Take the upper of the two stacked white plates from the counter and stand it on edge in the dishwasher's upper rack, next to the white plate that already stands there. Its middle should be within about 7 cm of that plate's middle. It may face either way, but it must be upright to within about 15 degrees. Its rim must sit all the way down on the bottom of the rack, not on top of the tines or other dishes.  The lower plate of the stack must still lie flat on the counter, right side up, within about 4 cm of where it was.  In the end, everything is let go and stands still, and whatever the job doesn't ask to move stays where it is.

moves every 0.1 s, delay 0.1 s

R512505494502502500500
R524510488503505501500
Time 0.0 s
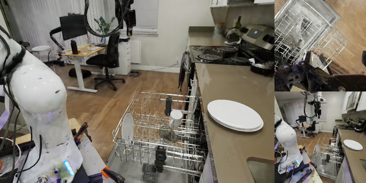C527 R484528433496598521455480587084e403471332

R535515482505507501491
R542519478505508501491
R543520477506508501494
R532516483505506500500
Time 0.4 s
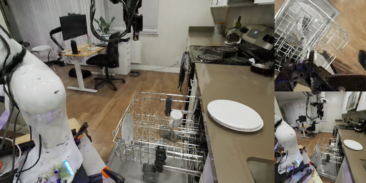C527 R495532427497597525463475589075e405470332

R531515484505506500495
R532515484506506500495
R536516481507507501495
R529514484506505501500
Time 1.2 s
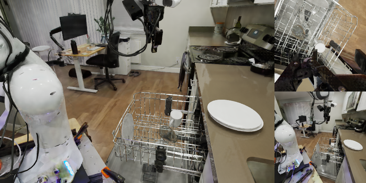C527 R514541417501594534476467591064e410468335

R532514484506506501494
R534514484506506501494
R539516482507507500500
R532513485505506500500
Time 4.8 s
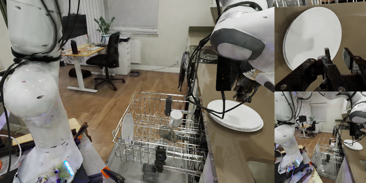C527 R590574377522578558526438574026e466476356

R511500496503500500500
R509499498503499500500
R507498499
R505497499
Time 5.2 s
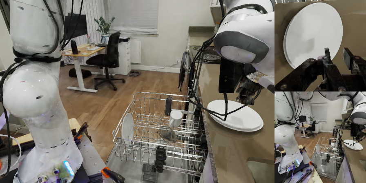C527 R591575377523578559527437573026e468477356

R504496500
R503496500
R503497500
R502499499
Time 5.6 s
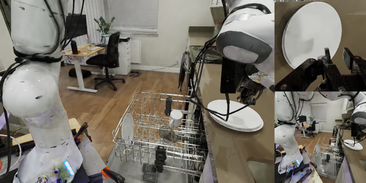C527 R592574377522577560526436572026e469478356

hold
hold
hold
hold
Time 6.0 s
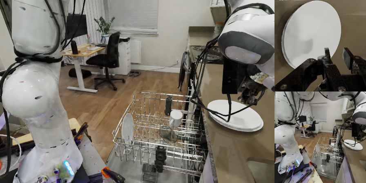C527 R593574376522577560526436572026e469478356

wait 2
R504504513502501499500
R509508524505501498500
R513514535506500497500
R517519540506500497500
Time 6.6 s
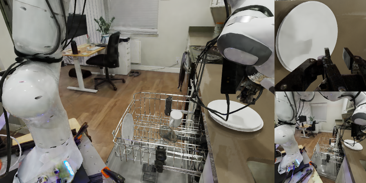C527 R594575382523573564525432568026e471479357

R520521541506501497500
R523521541506501496500
R524520540506501496500
R524520540506502496500
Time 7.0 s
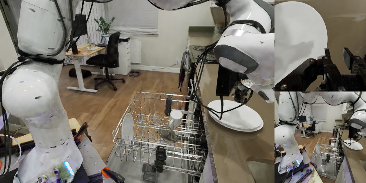C527 R598580396524566571523425562026e476483360

R519515526504502497500
R518515526504502497500
R519514528505502497500
R521515534506502496500
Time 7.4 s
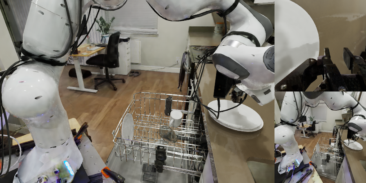C527 R602584406526561575521421557026e481488363

R517514525504502497500
R517522524503501497500
R517528523503502497500
R514523516502502498500
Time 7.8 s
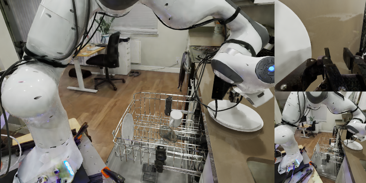C527 R606589415527555579519417552026e485493365

R511526510
R508526503
R507526500
R505526499
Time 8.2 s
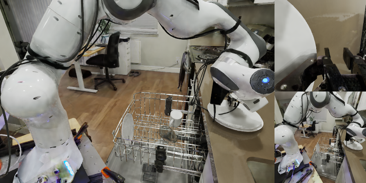C527 R608596418527554580519416550026e489498366

R504519495
R502513492
R499511487
R497511484
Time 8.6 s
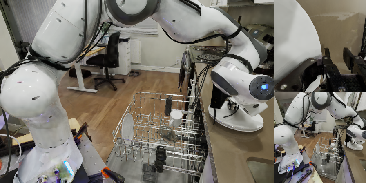C527 R609598417528553580518415550026e490499366

R495511481
R493511479
R491511479
R489511479
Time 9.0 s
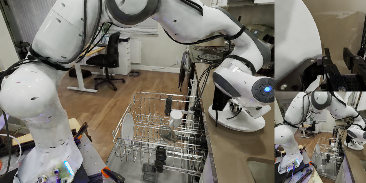C527 R610598413530552580518415549026e491499365

R488511484
R487512488497500502500
R486500488497500502500
R485488487497500502500
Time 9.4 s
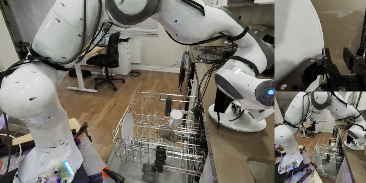C527 R610598411530552580518414549026e490499363

R479474476497501502500
R472461465498503502500
R463465458499506502500
R456474455500507503500
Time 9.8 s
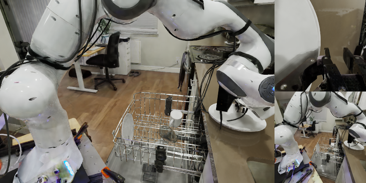C527 R610590403533552579518415549026e487494361

R451486456500508503500
R457495469499505503500
R459497470499506502500
R460496469500507501500
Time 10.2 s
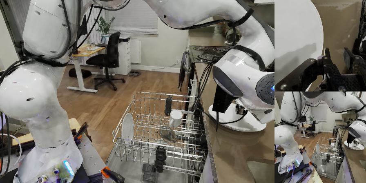C527 R602587392537552577522415547026e480486357

R459496463500508500500
R466496470499507500500
R465495468499508500500
R464494467499508500500
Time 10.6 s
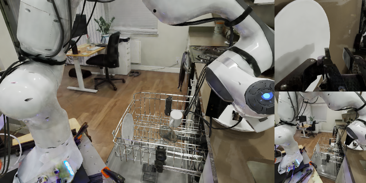C527 R595587382542551575525414545026e475482354

R461494463499509500500
R466495470499507500500
R465495469500508500500
R464495468500508501500
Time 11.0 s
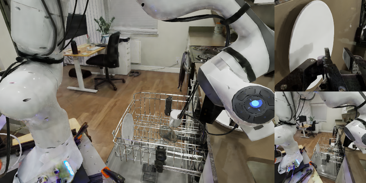C527 R589585372547550573527413542026e469478351

R461496463500509501500
R466496471499507500500
R468502475500507499500
R471507480501506499500
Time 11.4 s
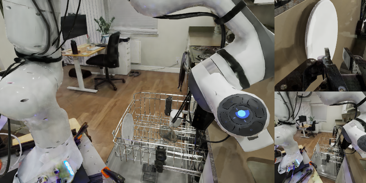C527 R583585362552549570529413540026e465475348

R472512481501506500500
R474513483501505500500
R477509487501504500500
R481508493502502499500
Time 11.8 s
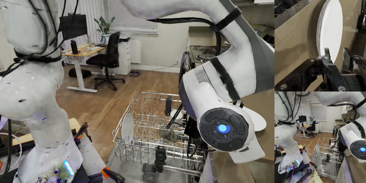C527 R578589356556548567530412537026e464474346

R485508497
R487509500
R489512500
R490514500501500500500
